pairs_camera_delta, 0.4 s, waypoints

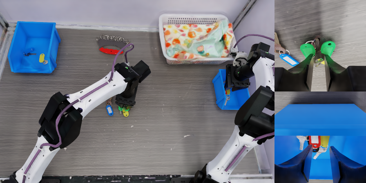R 418 -17 930, -8 21 98, 100 3 7, 32. L -53 58 879, -6 30 95, 98 21 0, 22. Camera 849, 7 -41 -91

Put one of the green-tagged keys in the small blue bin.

R: position x=+6 y=-29 z=-57 rotation rx=+7.2 ry=+3.6 rz=-1.1 grip=+1 | L: position x=+1 y=-4 z=-6 rotation rx=+0.5 ry=+0.7 rz=-0.3 grip=-6
